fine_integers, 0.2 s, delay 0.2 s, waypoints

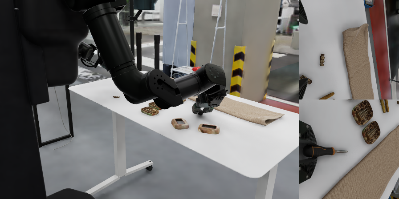R 515 -233 13, 41 58 -70, 81 -58 0, 26. L 515 299 71, 72 -38 -58, -41 -91 8, 96. Camera -428 -941 500, 63 70 -35, 74 -67 0
51502,-23300,1318,-23235,-11951,-9704,2577,51497,29928,7065,25322,-4891,12732,9640

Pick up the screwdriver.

51458,-23331,1980,-23260,-11937,-9659,0,51497,29928,7065,25322,-4891,12732,9640
